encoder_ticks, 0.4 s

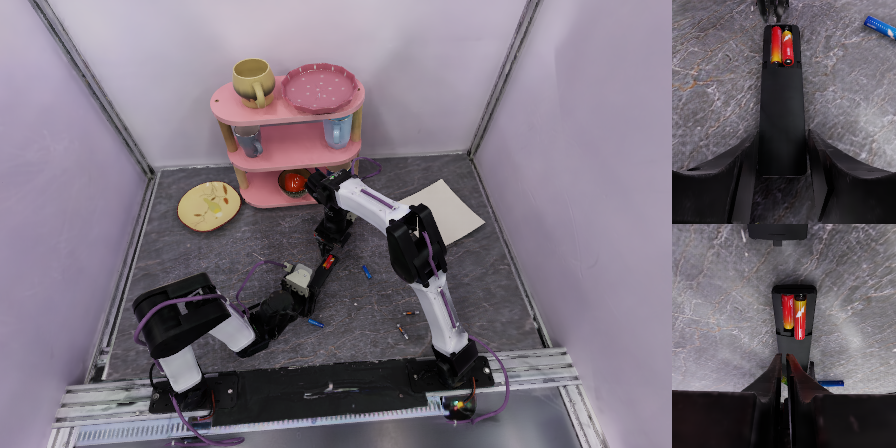R joints 34 129 111 -71 -2 71, 332 -26 64, -1 7 -100, -59 -81 -5, 3. L joints -59 102 19 63 -24 -8, 244 24 25, 79 -52 -32, -55 -83 0, 38. Camera -176 -25 925, 57 -3 -82, -7 -100 -1
2431,3516,3315,1240,2021,2851,3,1375,3208,2260,2766,1774,1952,38

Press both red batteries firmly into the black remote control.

2426,3523,3314,1213,2023,2847,3,1377,3203,2267,2739,1785,1954,0
